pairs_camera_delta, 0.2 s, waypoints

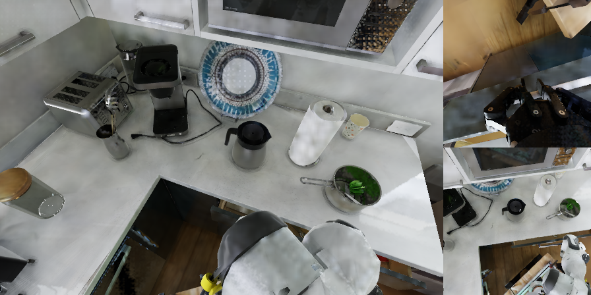R 376 461 786, 11 34 94, -77 -57 29, 32. Camera 815, 0 -59 -81

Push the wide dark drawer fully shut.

position x=+17 y=-36 z=+22 rotation rx=+4.0 ry=+0.6 rz=-1.0 grip=+1
